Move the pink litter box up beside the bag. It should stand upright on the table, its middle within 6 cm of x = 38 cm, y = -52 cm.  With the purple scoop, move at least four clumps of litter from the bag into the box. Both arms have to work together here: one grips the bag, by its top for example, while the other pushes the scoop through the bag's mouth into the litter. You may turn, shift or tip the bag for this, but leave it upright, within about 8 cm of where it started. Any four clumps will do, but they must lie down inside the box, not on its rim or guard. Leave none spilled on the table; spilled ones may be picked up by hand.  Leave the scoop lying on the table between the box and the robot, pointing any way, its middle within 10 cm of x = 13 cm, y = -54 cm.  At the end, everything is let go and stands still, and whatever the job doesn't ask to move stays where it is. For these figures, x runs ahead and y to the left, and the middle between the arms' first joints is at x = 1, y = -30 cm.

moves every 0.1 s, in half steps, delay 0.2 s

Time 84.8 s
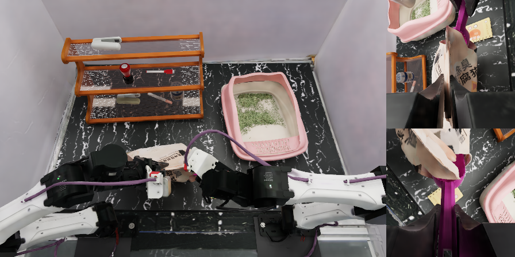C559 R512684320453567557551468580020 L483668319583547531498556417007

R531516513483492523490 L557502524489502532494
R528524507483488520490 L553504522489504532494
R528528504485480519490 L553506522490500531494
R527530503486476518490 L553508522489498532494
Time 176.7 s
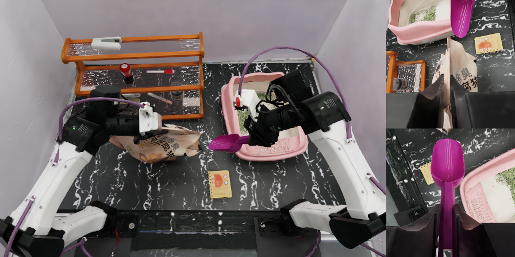C559 R538667340441579518533503594020 L482662345590540518504532405006

R496500498 L496520490486494505495
R494498500 L498520491486494505495
L498522491483496505495
L496522493484496503495
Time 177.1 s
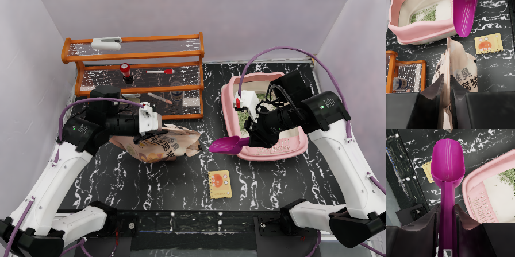C559 R538667339441579516532504595020 L482662345590540518504532406006

L495520491486496505495
L495518491486494505495
R496502504501504499490 L496518493487494504495
R488504505501506499490 L495518491487496504495
R485506508501508499490 L496518490487496504495
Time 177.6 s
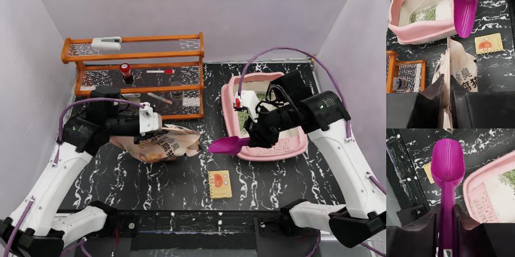C559 R538667339441579515531505595020 L482662345590540518505532406006

R488508511503510497490 L498518491487496504495
R491512514503512497490 L498518491487496504495
R492516512503512494490 L498518491487498504495
R491520511502512496490 L496518490487498504495
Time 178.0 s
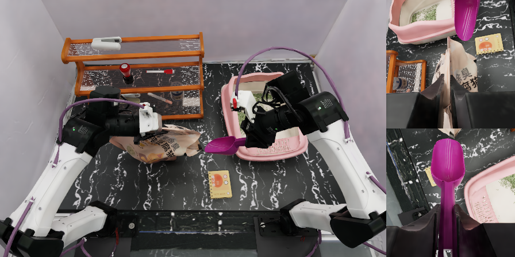C559 R535666339440578516531505595020 L482662345590539519505532406006

R492518510503512494490 L496518490487498504495
R492518510503512494490 L496518493487498504495
R492516510503512494490 L496518493487498504495
R492518510503512494490 L496518493487498504495
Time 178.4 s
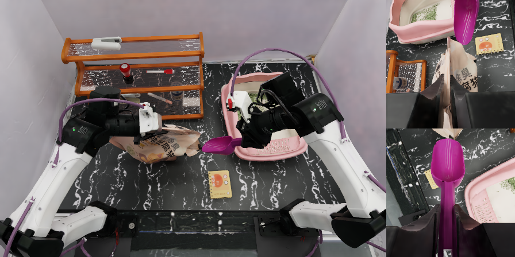C559 R533667339440578517533505594020 L482662345590539519506532406006

R495516510503512494490 L496518493487498504495
R494516511502512493490 L496518493487498504495
R492514512502512493490 L496518493487496504495
R490516512502512493490 L496518493487496504495
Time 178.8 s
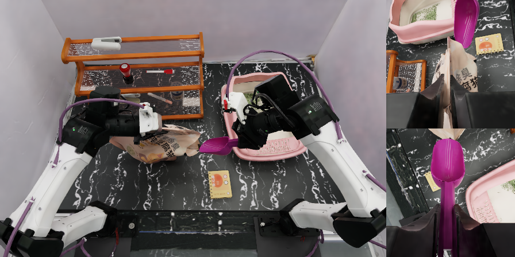C559 R531668339441579518534504594020 L482662345590539519506532406006

R491516514502512493490 L496518493487496504495
R492514515502512493490 L495518491487498504495
R491514517503512492490 L496518490487498504495
R488512516503512492490 L496518490487498504495
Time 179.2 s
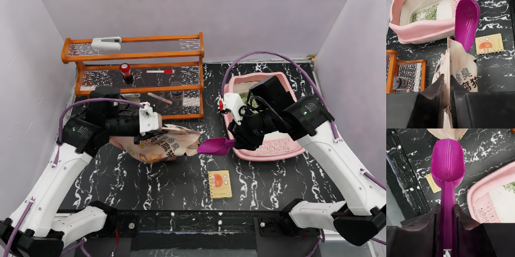C559 R529669339442580518536504593020 L482662345590539519506532406006

R488510516503510492490 L495518491488498505495
R488506516505510493490 L496518490487498504495
R488502519506512495490 L496518490487498504495
R485498519507512496490 L496518490487498504495
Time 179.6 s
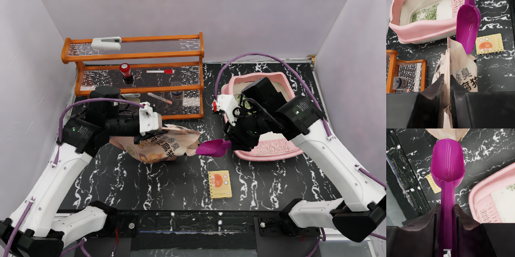C559 R526671339445582517537505593020 L482662345590539519506532406006

R486496518507512496490 L496518490487498504495
R486496521507510496490 L496518490487498504495
R485498519507510496490 L496518490487498504495
R483498520507510496490 L496518490487498504495
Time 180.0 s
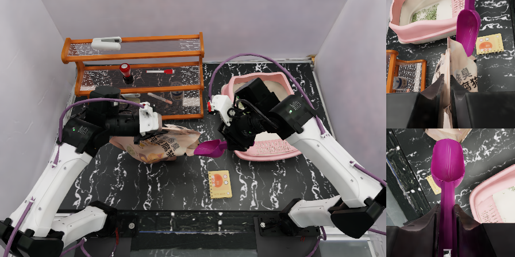C559 R524672339447583517538505592020 L482662345590539519506532406006

R485498519507510496490 L495518491487498504495
R486500518507512496490 L496518490487498504495
R486502518506512495490 L495518491488498505495
R486502518506512495490 L495518491488498505495
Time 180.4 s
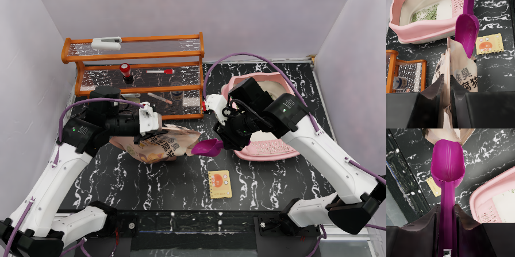C559 R521672340449584518539504592020 L482662345590539519506532406006

R486504518506512495490 L495518491487498504495
R486506518504512496490 L496518490487498504495
R489506515504512496490 L496518490487498504495
R488506516503512494490 L495518491488498505495
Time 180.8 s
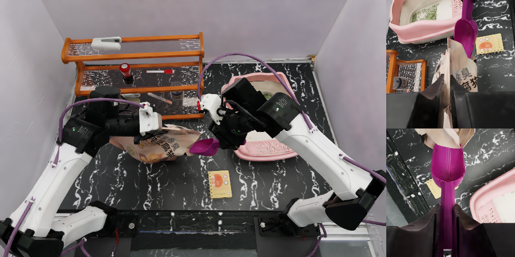C559 R519673341450585519541503591020 L482662345590539519506532406006

R488508516503512494490 L495518491488498505495
R489508515503512494490 L496518490487498504495
R489508515503512494490 L496518490487498504495
R490508512503510494490 L496516490487498504495
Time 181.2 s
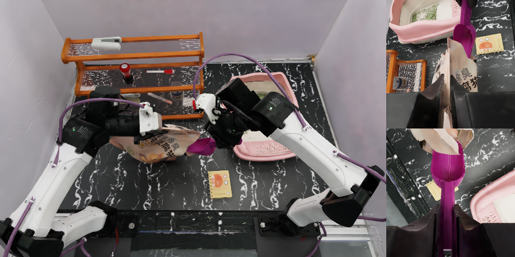C559 R517674342452585520543503590020 L482662345590539519506532406006

R490508512503510494490 L496518490487498504495
R490508512503510494490 L496518490487498504495
R488508511503510494490 L496518490487498504495
R488508511503510494490 L496518490487498504495
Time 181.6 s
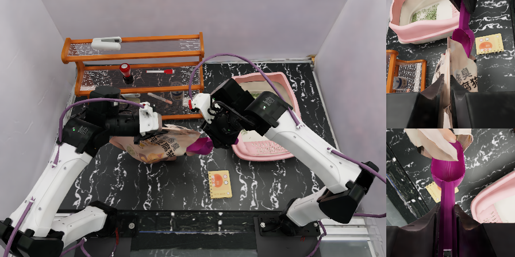C559 R515675343454586521545502589020 L482662345590539519506532406006

R488510511503510494490 L496518490487498504495
R488512511502510493490 L496518490487498504495
R488512511500510494490 L496518490487498504495
R488512511500510494490 L496518490487498504495
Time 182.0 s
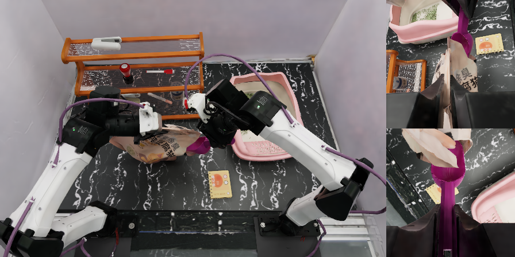C559 R513676344455587522546502589020 L482662345590539519506532406006

R488514511500510494490 L495518491487498504495
R490512509502510496490 L495518491487498504495
R491514508502508496490 L495518491488498505495
R491516508500506497490 L495518491488498505495
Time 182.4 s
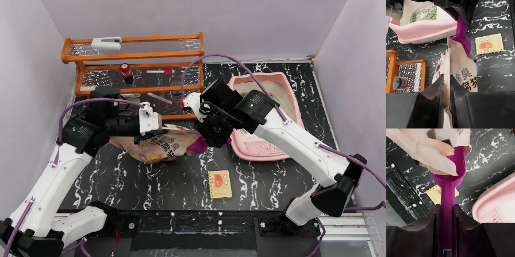C559 R511678345457588522548502588020 L482662345590539519506532406006

R491518511500506497490 L495518491488498505495
R488522511500506497490 L496518490487498504495
R500500500500500500490 L496518490487498504495
L496516490487498504495
L496518490487498504495
L496518490487498504495
R499498499503502494490 L496518490487498504495
R500496497508506488490 L496518490487498504495
R496496496511506485490 L496518490487498504495
R499500496511508482490 L496518490487498504495
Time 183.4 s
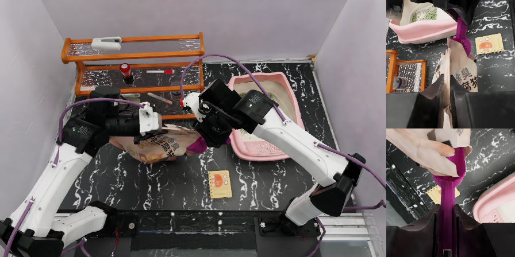C559 R510677344458588522549502587020 L482662345590539519506532406006

R503502497509510483490 L496518490487498504495
R504504499508512485490 L496518490487498504495
R504510502506512486490 L496518490487498504495
R504512504505510490490 L496518490487498504495
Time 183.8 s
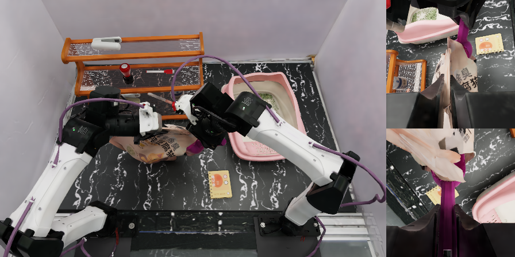C559 R507676343461588525548496588020 L482662345590539519506532406006

R504516507503508492490 L496518490488498505495
R504518507502508493490 L496518490488498505495
R501520507500506494490 L496518490487498504495
R500524508500506494490 L496518490487498504495
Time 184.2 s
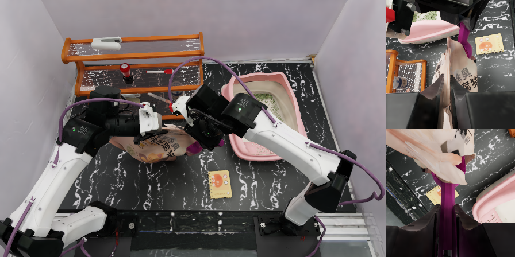C559 R506677343463589527549494587020 L482662345590539519506532406006

R500524508500506494490 L496516490487498504495
R500526508500508494490 L496518490487498504495
R498528507500508494490 L496518490487498504495
R500530506499506496490 L496516490487498504495
